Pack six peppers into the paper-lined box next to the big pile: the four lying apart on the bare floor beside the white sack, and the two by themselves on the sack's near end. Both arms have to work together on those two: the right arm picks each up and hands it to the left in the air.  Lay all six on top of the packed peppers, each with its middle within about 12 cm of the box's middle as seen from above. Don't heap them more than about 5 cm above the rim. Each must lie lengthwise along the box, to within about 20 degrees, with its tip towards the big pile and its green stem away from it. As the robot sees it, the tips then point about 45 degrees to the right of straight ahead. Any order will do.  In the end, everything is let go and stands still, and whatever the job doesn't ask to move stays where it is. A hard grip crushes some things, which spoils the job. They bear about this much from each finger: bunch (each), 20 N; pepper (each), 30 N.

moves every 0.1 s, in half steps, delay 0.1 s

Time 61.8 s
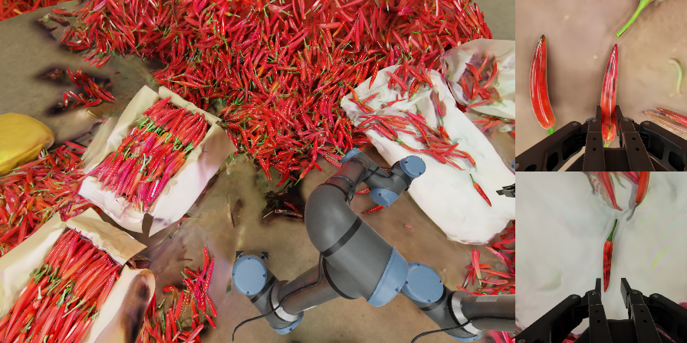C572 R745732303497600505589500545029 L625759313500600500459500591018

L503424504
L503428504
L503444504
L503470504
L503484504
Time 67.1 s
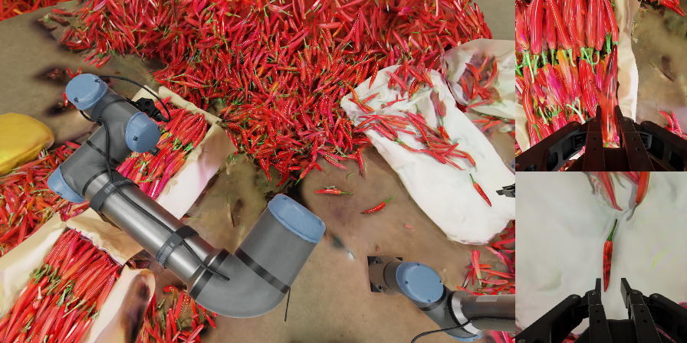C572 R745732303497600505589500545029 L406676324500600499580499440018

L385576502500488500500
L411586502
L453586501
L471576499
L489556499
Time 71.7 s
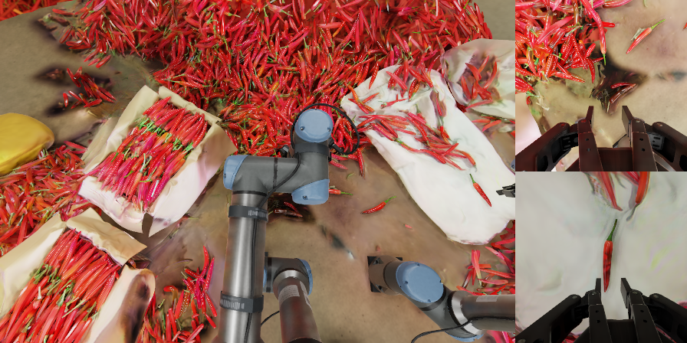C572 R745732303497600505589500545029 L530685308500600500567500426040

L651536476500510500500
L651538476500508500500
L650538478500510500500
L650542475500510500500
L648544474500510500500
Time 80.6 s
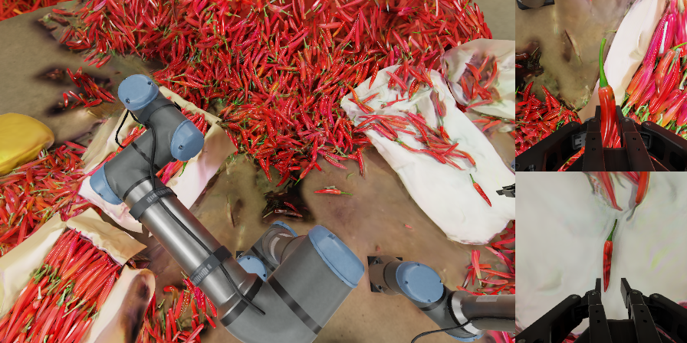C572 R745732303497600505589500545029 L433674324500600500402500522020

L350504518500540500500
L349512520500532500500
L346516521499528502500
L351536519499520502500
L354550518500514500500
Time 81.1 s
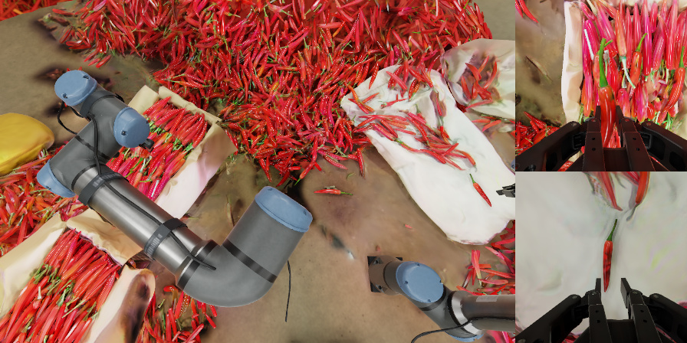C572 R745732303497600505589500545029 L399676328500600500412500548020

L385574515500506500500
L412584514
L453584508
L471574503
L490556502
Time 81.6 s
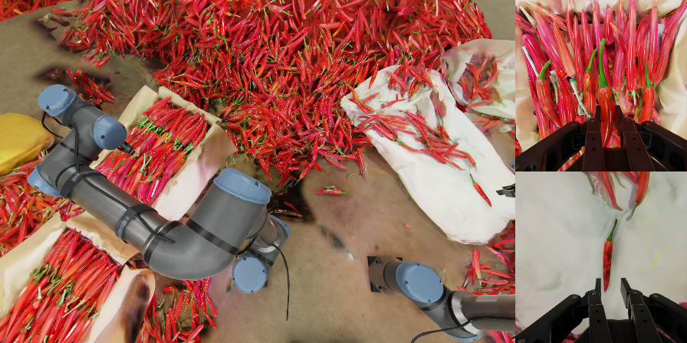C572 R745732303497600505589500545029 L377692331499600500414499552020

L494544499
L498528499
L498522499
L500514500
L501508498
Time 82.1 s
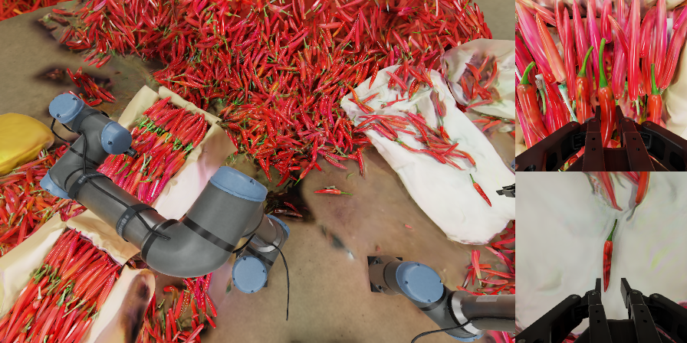C572 R745732303497600505589500545029 L376700331499600500414500552020

hold
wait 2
L500502500500500500509
L500502500500500500509
L500484500500500500509
L503466499
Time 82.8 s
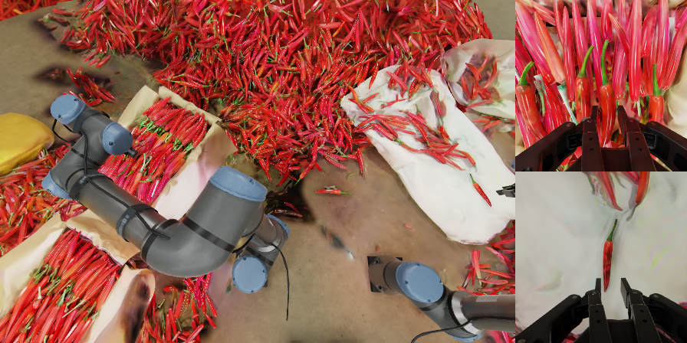C572 R745732303497600505589500545029 L376700331500600500414500552029

L512432499
L521414497
L555400497502498501500
L586402494500494500500
L623420493500486500509
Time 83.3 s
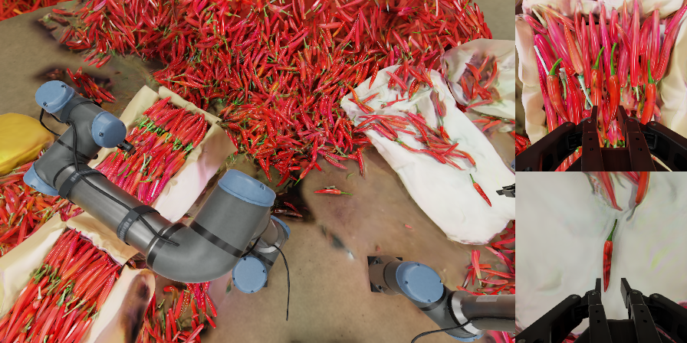C572 R745732303497600505589500545029 L385682330500600500414500550029

L637444491500480500509
L649470488502472501508
L651482489500468500500
L652494492500462500500
L649498493500458500500
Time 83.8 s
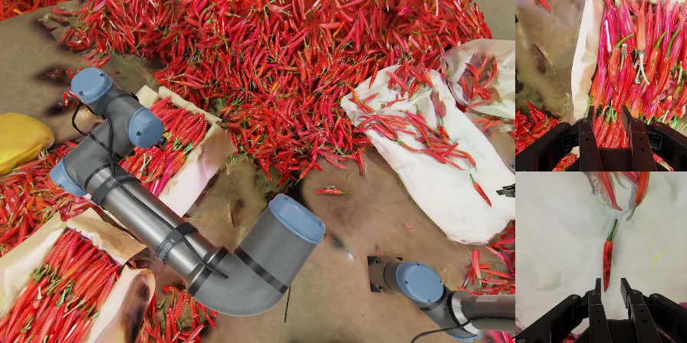C572 R745732303497600505589500545029 L414674328500600500406500533038

L648506492500454500500
L648508492500454500500
L649514493500456500500
L649516493500456500500
L648520492500456500500
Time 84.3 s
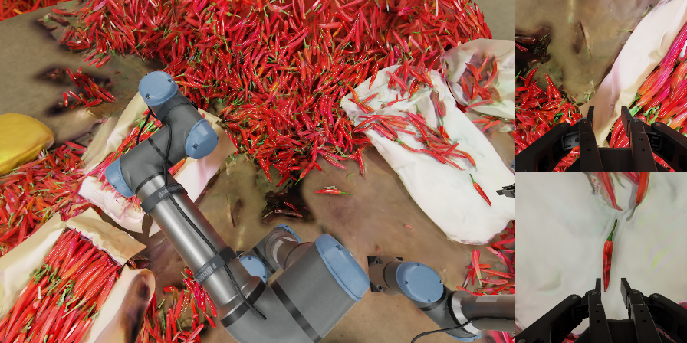C572 R745732303497600505589500545029 L448676326500600500400500499038

L647520489502454501500
L645524488502454501500
L645526488500454500500
L645530488501456498500
L646532486501456498500
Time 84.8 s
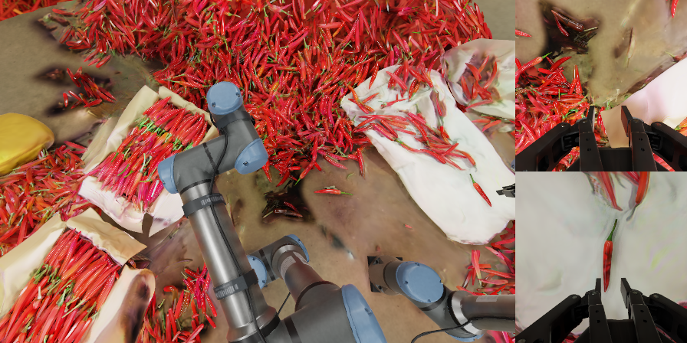C572 R745732303497600505589500545029 L481682323499600499407499463038

L644536486500454500500
L642538485500454500500
L643540483500454500500
L641542482500456500500
L641546482500456500500
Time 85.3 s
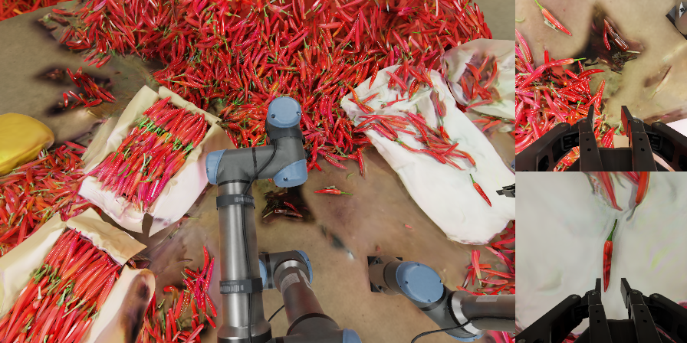C572 R745732303497600505589500545029 L514690320500600500426500433038

L638550480500456500500
L637554477500454500500
L635558477500454500500
L632564477500454500500
L630570478500456500500
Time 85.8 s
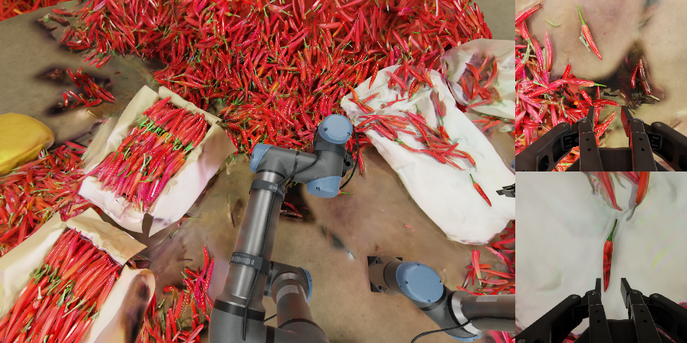C572 R745732303497600505589500545029 L549703314500600500457500409038

L625580478500460500500
L622586476500464500500
L610602477500470500500
L600614479500476500500
R498514499499502497500 L571628484500484500500
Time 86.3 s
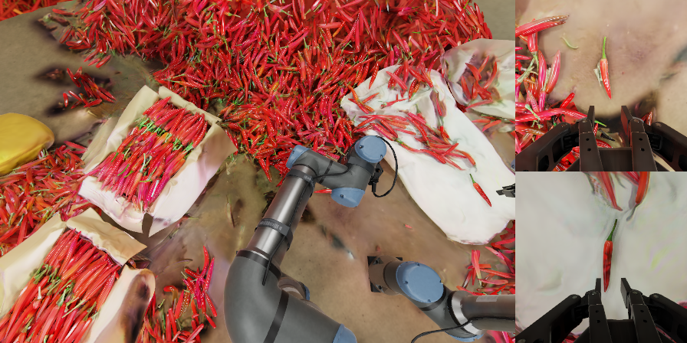C572 R745732303497600505589500545029 L575724310500600500484500401038

R497530501498504495500 L547634490500490500500
R495550502498506490500 L520622497
R495562502497506487500 L508606497
R494556499496504489500 L501572498
R496546500496502494500 L501554498
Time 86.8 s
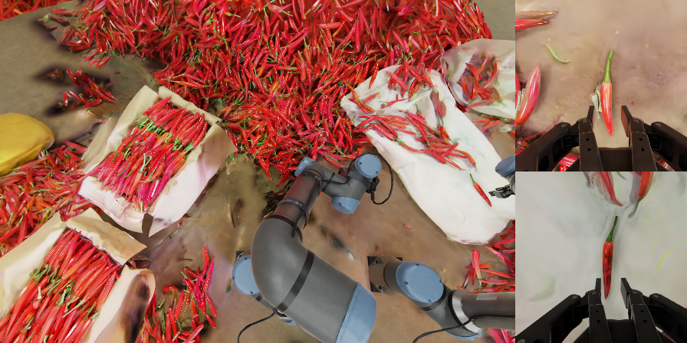C572 R745740303504600504591495542029 L581748309500600500488500401038

R498524499 L500526500
R498512499 L500512500
L500500500
hold
R500516500 L499514502498496499500
R503530499501500498500 L496526504498492499500
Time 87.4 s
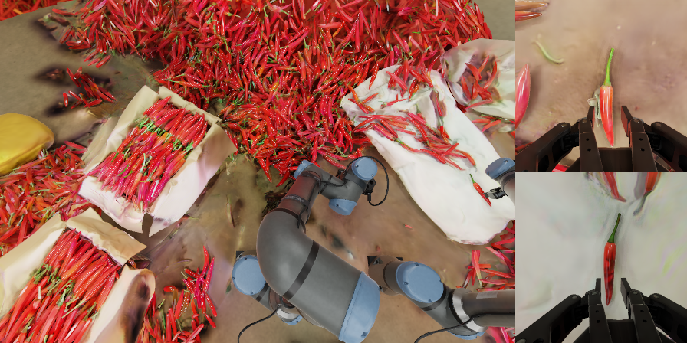C572 R744745303506600503591493542029 L581753309500600500488500401038

R502536501 L496534503500492500500
R502532501 L497532501
R500524500 L498524499
R500520500 L500518500
R500510500500500500485 L500508500500500500480
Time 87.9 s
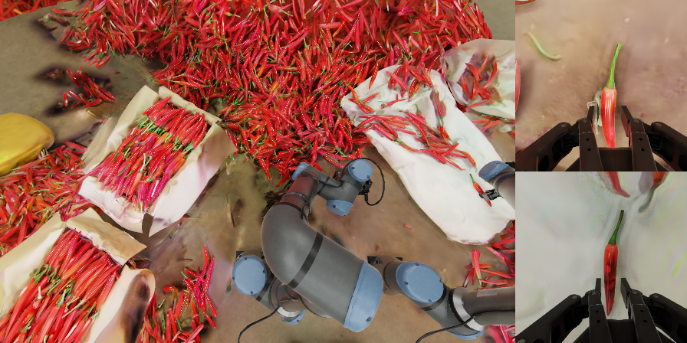C572 R745751303507600504591492542029 L580759309500600500492500400038

R500506500500500500485 L500506500500500500480
R500502500500500500485 L500502500500500500482
hold
hold
hold
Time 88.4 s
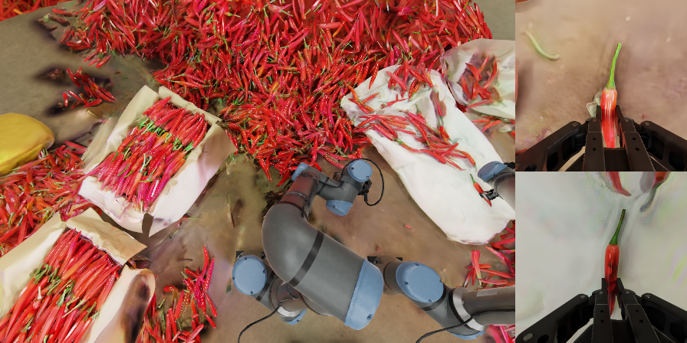C572 R745752303507600504591492542014 L580760309500600500492500400019

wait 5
R500484500 L500484500
R500470500 L500470500
R500442500 L500442500
R502424501 L502426501
R502426501 L502428501
R502442501 L502444501
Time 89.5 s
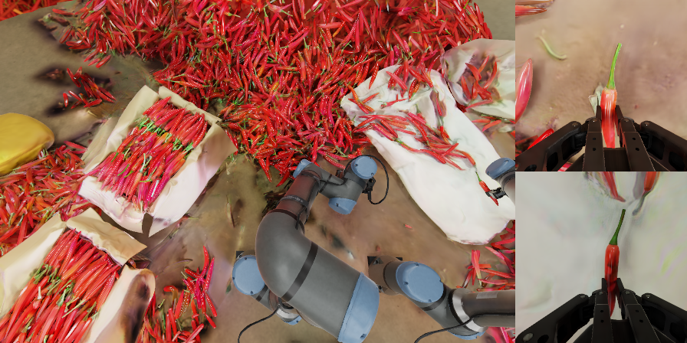C572 R744740303506600504591493542014 L580748309500600500492500400019

R500470500 L500472500
R502484501 L500486500
R500496500
hold
hold
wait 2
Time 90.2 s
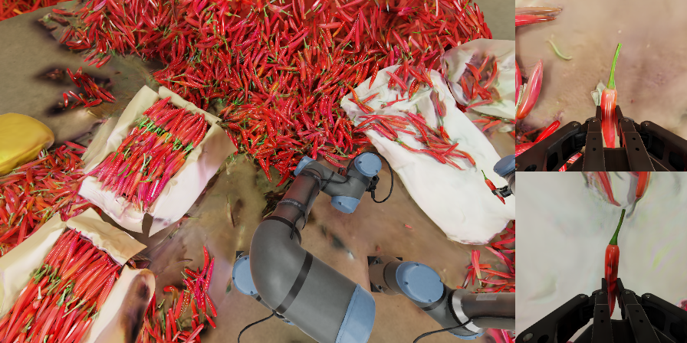C572 R744737303506600504591493542014 L580745309500600500492500400019

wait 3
R499482502 L499484502
R497466501 L497466501
R486436506500498500500 L487436503500502500500
R474420511500494500500 L478418504500504500500
R449398521500486500500 L452396511500512500500
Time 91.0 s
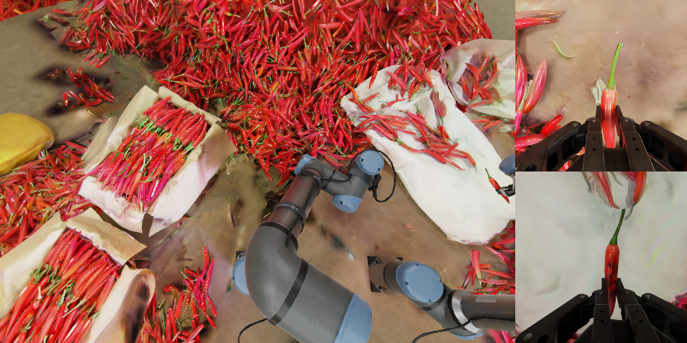C572 R743730303506600504590493542014 L579738309500600500491500400019

R430392527500480500500 L433388513500516500500
R407392533500474500500 L409388517500526500500
R398400538500470500500 L399396518500532500500
R386410539500466500500 L387408519500544500500
R383416541501462498500 L383414519501548498500
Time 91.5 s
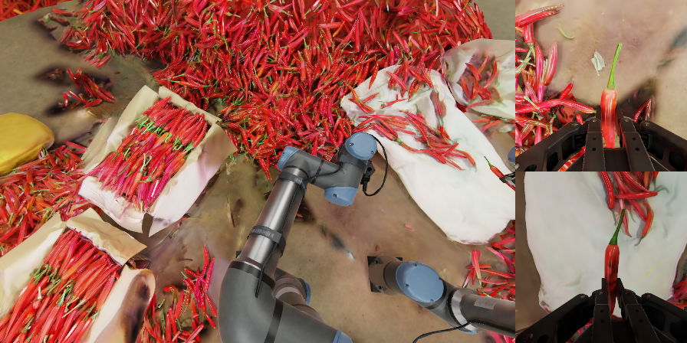C572 R722705311505600505580493560014 L558712312499600499470499405019

R376424540501458498500 L377424516501550498500
R376428540501456498500 L375428517501550498500
R375434538501456498500 L373434516500550500500
R375436540505456498500 L371438515500552500500
R373440539511454496500 L369442515500550500500
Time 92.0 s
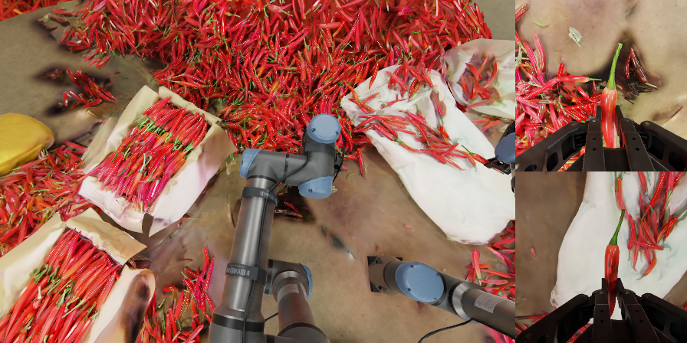C572 R694689320505600507555491583014 L530696315500600499434499424019

R371442538515452497500 L368446514500552500500
R368448534520452497500 L366450513500550500500
R368450534526454497500 L365452510500552500500
R367454533531454500500 L361456508500550500500
R367454532534454499500 L361458508500550500500
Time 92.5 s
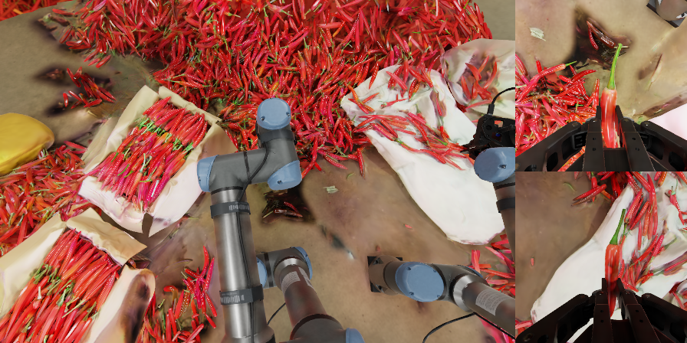C572 R667678327502597524525477594014 L502686318500600499412499453019

R366456531535454502500 L360464507500550500500
R367458529538454501500 L360464506502552501500
R366460526538456504500 L359470505500552500500
R363462523538456504500 L357472504500550500500
R362464520537456507500 L355478503500550500500
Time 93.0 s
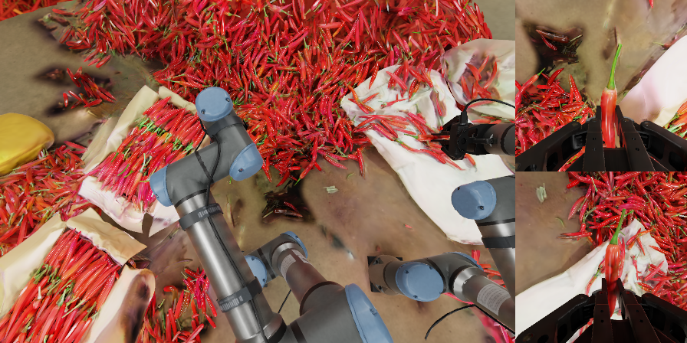C572 R636668334488586549492450586014 L470678319499600500400499492019

R360466519537456507500 L356480501500550500500
R359468514536458509500 L356486501500552500500
R358468511538458510500 L356488501500550500500
R356472506538460510500 L354494500500548500500
R357474504538460510500 L353498502500546500500
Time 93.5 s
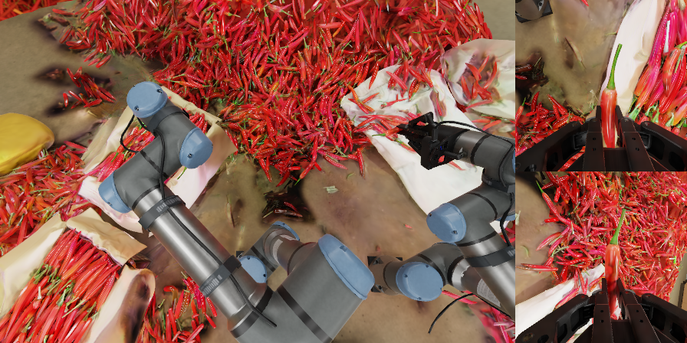C572 R604659337463567564471426561014 L437675319499600500405499532019

R355480498537462512500 L351510503500538500500
R356482497536462514500 L351518503500532500500
R354486491537464516500 L357540504500522500500
R353486488537466516500 L363556505500516500500
R355490485536466518500 L394578505500508500500
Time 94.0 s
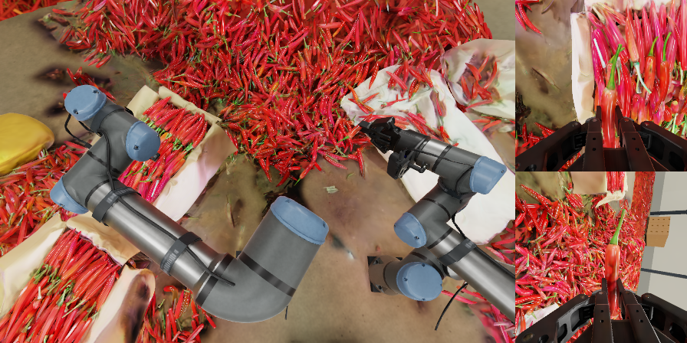C572 R572654336437541566467409526014 L404679320500600500417500555019

R354492482536468518500 L419586504
R354496478533470519500 L459582502
R352496474531472518500 L475570501
R353498472526472515500 L491548500
R351498471522474514500 L494538499
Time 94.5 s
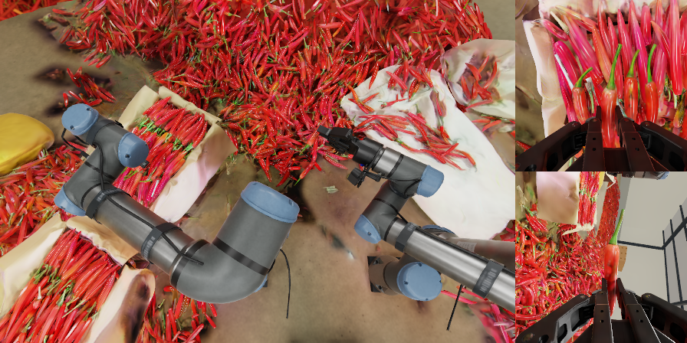C572 R539652331418514556479402494014 L391696321499600500418499558019

R354500469516476513500 L498526499
R359502469512478511500 L498522499
R382504472508482506500 L497512501
R398504475505486503500 L498506499
R429504482502490501500
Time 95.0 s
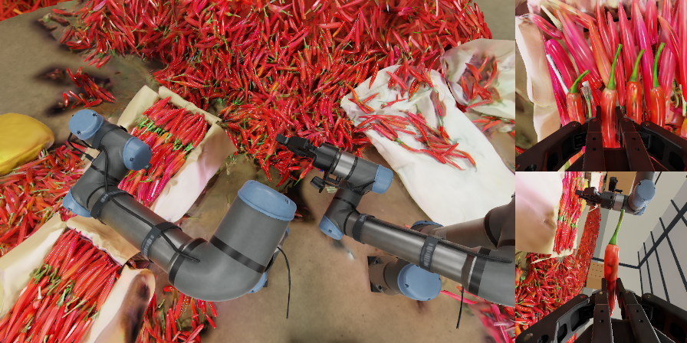C572 R506652324409501540490403479014 L390701321500600500418500558019

R446502488502494501500
R474502494
R487502498
R497502501
hold
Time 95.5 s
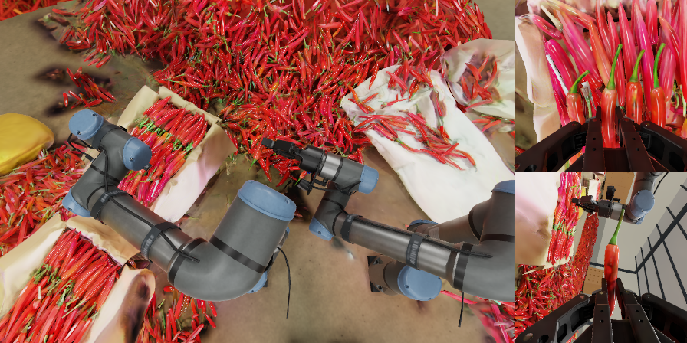C572 R500652322408500538491403478014 L390701320500600500418500558019

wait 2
L499500502500500500509
L499500502500500500509
L504486502500500500508
L508468502
L530446502
L547436504501500498500
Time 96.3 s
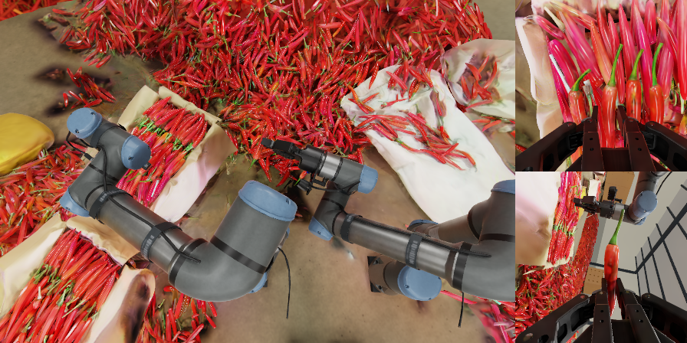C572 R500652323408500538491403478014 L391698321500600500418500558028

L578428506496500487500
L595426508489498477500
L611428507482498460515
L614436504477498448515
L614442504473500437514
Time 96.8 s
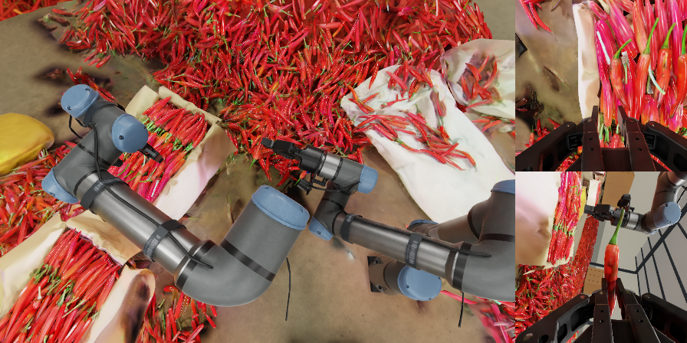C572 R500652323408500538491403478014 L411682321518598492419519556034

L615444502473500437500
L615448502473500437500
L618450502473498437500
L618452502472500436500
L618452502472500436500
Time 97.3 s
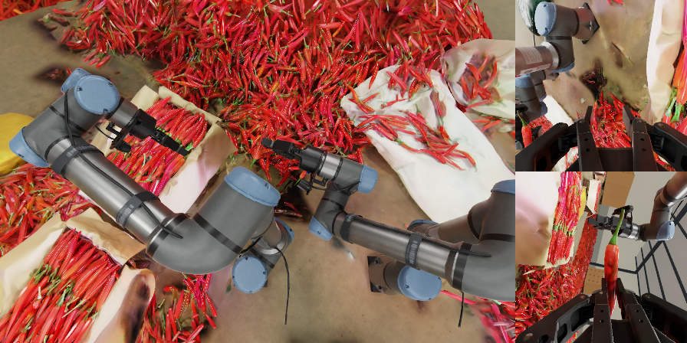C572 R500652323408500538491403478014 L440669321566570472445570545042

L619454500473500437500
L620456498473498437500
L620460493473500439500
L620462493471500438500
L620466489475500447500
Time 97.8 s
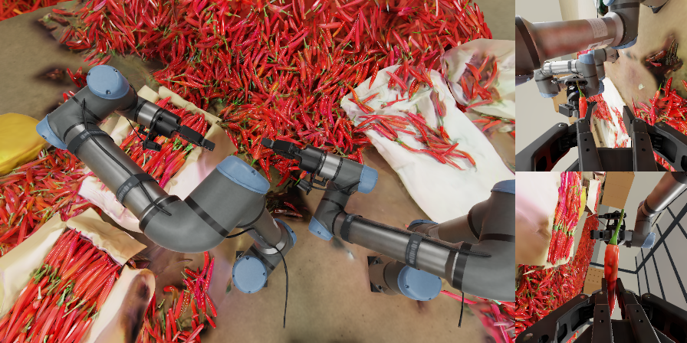C572 R500652323408500538491403478014 L465660321588528462482594528042

L619470486480500456500
L603478483490500475500
L590484481495500488500
L563490482
L547496486
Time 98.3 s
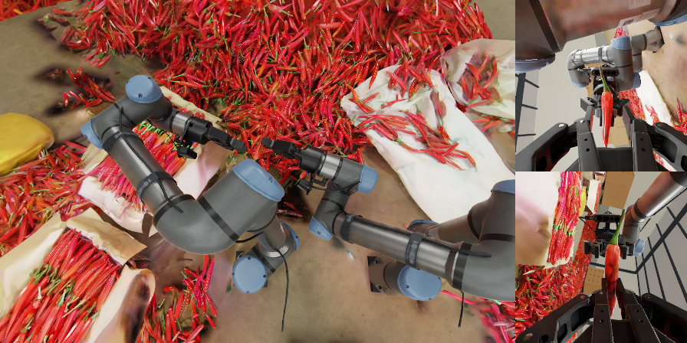C572 R500652323408500538491403478014 L488655317592501461506598517042

L522498493
L511498496
hold
hold
L513500496
L527502491500502500500
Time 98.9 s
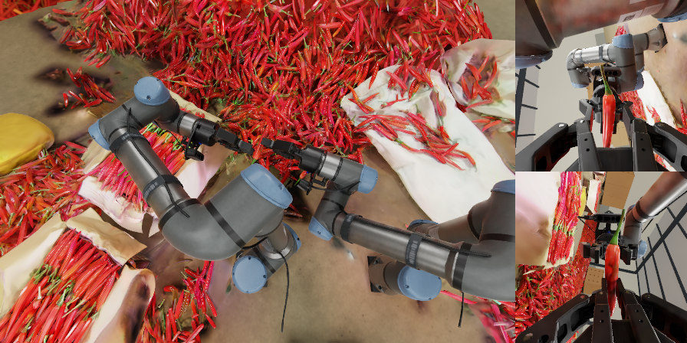C572 R500652323408500538491403478014 L493654316592501461506598517042

L533504488
L528502489
L520502492
L516500495
L509500496500500500473
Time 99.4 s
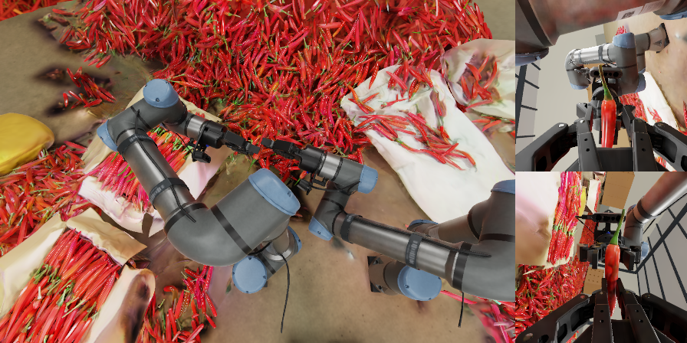C572 R500652323408500538491403478014 L498655314592501460507598517042

L505500498500500500473
L502500501500500500474
L500500500500500500490
hold
hold
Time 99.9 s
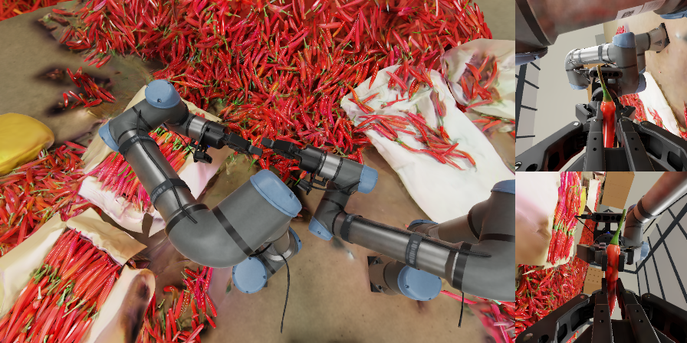C572 R500652323408500538491403478014 L499655313592501460507598517016

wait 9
R500500500500500500520
R500500500500500500520
R501500498500500500520
R503500499500500500508
R517500493 L486500506
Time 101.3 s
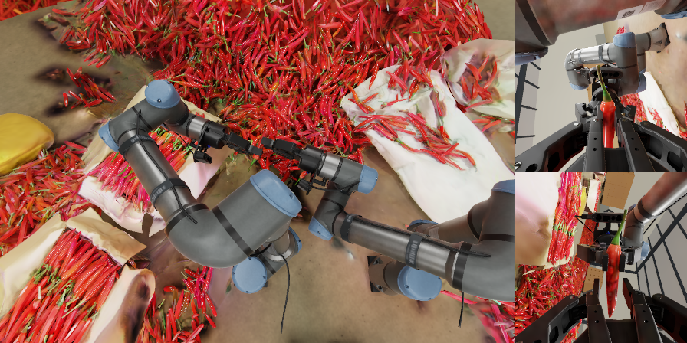C572 R499652322408500538491403478034 L499655313592501460507598517016

R533498488 L470500511
R562496475 L440502521
R582496467 L422506526501500503500
R607496458 L393510529506500514500
R617498454 L377514530511500523500
